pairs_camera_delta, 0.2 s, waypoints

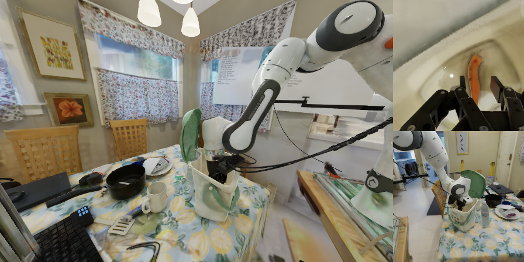R 97 284 524, 10 99 13, -76 16 -64, 42. Camera 483, 3 -96 -27

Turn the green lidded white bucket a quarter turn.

position x=+3 y=-66 z=-18 rotation rx=+6.3 ry=+0.9 rz=+6.0 grip=-1
